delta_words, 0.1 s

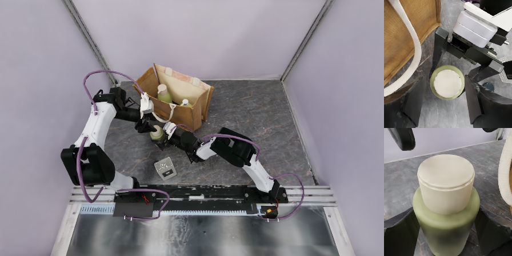R -195 773 397, -91 -7 41, 41 0 91, 69. L -190 666 400, 82 56 11, 13 0 -99, 56. Camera 864, -2 87 49, 100 2 0

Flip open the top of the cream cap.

R right 2 down 13 near 1 tipnear 1 tipright 2 close 41 L right 11 down 13 near 1 tipaway 0 open 1
